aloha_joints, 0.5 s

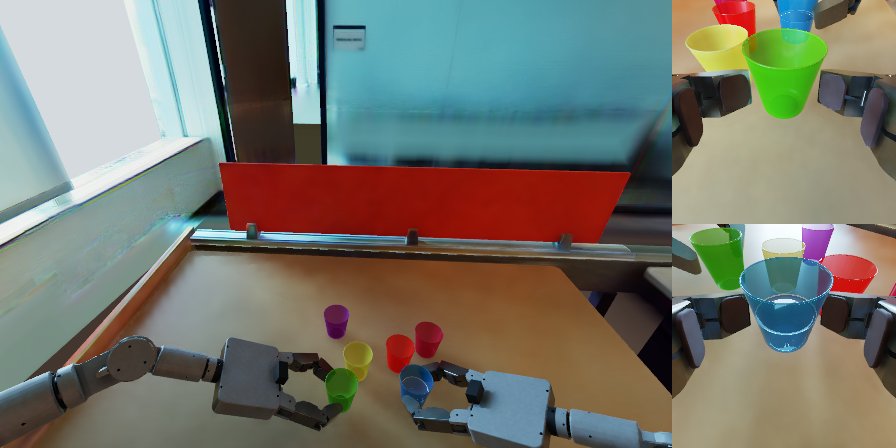R joints 123 -31 11 107 32 -2 -163, 528 -189 74, 52 72 -46, 80 -59 -3, 57. L joints -113 -62 145 -98 -77 39 51, 522 1 67, 16 -86 -48, -99 -16 -4, 49. Torso joints 299. Base. Camera 53 0 808, 87 0 -50, 1 -100 0
[-1.974, -1.085, 2.525, -1.703, -1.339, 0.688, 0.882, 0.48, 2.151, -0.544, 0.199, 1.874, 0.565, -0.029, -2.844, 0.56, 0.299, 0.000, 0.000, 0.000]

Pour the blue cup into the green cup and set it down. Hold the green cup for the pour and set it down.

[-1.951, -1.095, 2.536, -1.702, -1.313, 0.670, 0.881, 0.31, 2.130, -0.576, 0.185, 1.812, 0.558, 0.017, -2.864, 0.30, 0.299, 0.000, 0.000, 0.000]
